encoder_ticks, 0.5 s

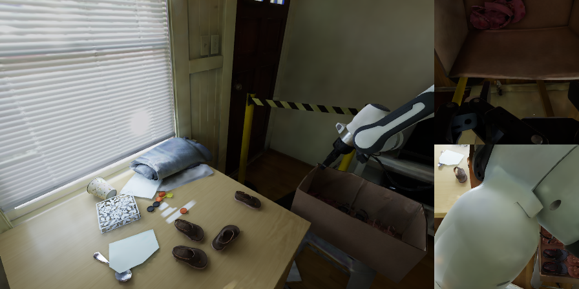R joints -48 37 27 -122 -20 170 -24, 604 -172 162, 31 8 -95, -27 96 -1, 88. Camera 176 702 754, 73 -45 -52, -51 -86 3
1501,2466,2359,655,1821,3985,1779,88

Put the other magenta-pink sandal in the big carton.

1502,2465,2358,663,1821,3980,1791,88
